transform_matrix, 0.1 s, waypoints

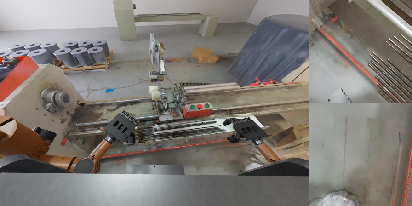R 440 -563 107, 0 0 -100, -87 50 0, 98, tips -95 -62 159, -137 -164 149, -115 -187 147, -38 -91 42, -19 -109 34. L 415 150 201, 17 2 -98, 98 6 17, 31, tips -96 79 144, -90 108 147, -66 125 146, -37 90 43, -18 109 35. Base. Head 0 50. Camera 97 1 853, 65 1 -76, 1 -100 0
right matrix: -0.499 -0.867 -0.004 0.440 -0.867 0.499 -0.001 -0.563 0.003 0.003 -1.000 0.107; gripper: 0.098; thumb: -0.095 -0.062 0.159; index: -0.137 -0.164 0.149; middle: -0.115 -0.187 0.147; ring: -0.038 -0.091 0.042; little: -0.019 -0.109 0.034
left matrix: -0.062 0.983 0.172 0.415 0.998 0.059 0.022 0.150 0.011 0.173 -0.985 0.201; gripper: 0.031; thumb: -0.096 0.079 0.144; index: -0.090 0.108 0.147; middle: -0.066 0.125 0.146; ring: -0.037 0.090 0.043; little: -0.018 0.109 0.035
base: 0.000 0.000 0.000
head: 0.000 0.872

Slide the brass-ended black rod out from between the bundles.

right matrix: -0.498 -0.867 -0.005 0.440 -0.867 0.498 0.000 -0.563 0.003 0.005 -1.000 0.107; thumb: -0.095 -0.061 0.159; index: -0.138 -0.164 0.149
left matrix: -0.062 0.983 0.173 0.415 0.998 0.059 0.025 0.150 0.014 0.174 -0.985 0.202; middle: -0.067 0.125 0.146; ring: -0.037 0.091 0.042
head: 0.000 0.866
